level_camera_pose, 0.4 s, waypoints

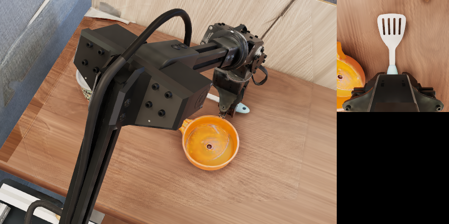R 106 620 335, 0 100 0, 47 0 88, 30. Camera 633, 0 89 45, 100 0 0
R526655334500600500547500588030

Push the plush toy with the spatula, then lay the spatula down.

R526651334499600499547501588033
